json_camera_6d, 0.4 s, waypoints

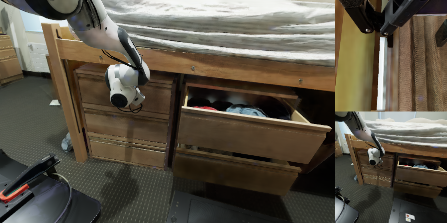R -190 -181 989, 2 -40 92, -7 91 40, 65. Camera -126, 7 -87 -48
{"arm": {"position": [-0.190, -0.181, 0.989], "rotation": [0.997, 0.070, 0.012, -0.069, 0.914, 0.400], "gripper": 0.065}}

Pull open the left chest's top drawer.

{"arm": {"position": [-0.193, -0.180, 0.992], "rotation": [0.997, 0.069, 0.014, -0.069, 0.912, 0.404], "gripper": 0.065}}
